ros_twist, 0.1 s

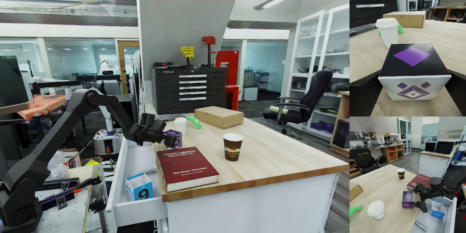R 518 325 59, 82 43 -37, 46 -89 -1, 86. Camera 246 -472 414, 35 90 -27, 93 -37 -3

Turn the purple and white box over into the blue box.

twist: {linear: {x: -0.005, y: -0.001, z: 0.002}, angular: {x: 0.00, y: 0.00, z: 0.00}}
gripper: {position: 0.086}
